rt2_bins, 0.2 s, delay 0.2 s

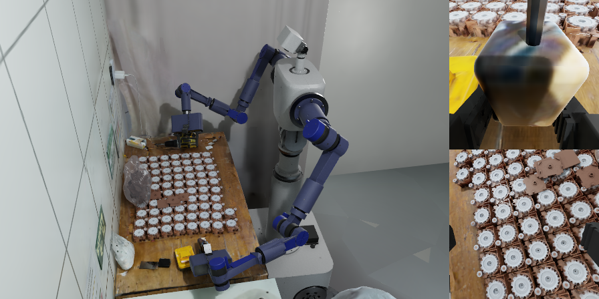R 512 -3 217, 1 67 -74, 96 -22 -19, 81. L 473 527 48, 15 -90 -41, -99 -16 -2, 31. Camera 515 1619 1291, -9 -82 -56, -99 11 0

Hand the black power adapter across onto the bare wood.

0 128 128 128 128 128 128 0 128 128 125 128 128 128 255
